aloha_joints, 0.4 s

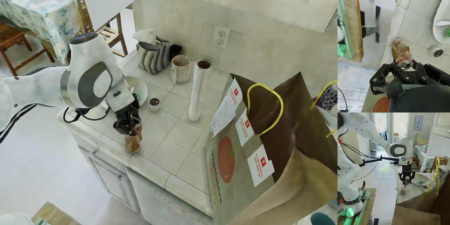R joints -22 -18 34 -141 -5 128 89, 449 53 121, 7 -24 -97, 96 28 0, 55. Camera 115 -264 762, 54 30 -78, 49 -87 0
[-0.390, -0.309, 0.600, -2.465, -0.090, 2.234, 1.550, 0.62]

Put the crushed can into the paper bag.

[-0.388, -0.319, 0.596, -2.470, -0.091, 2.235, 1.547, 0.11]
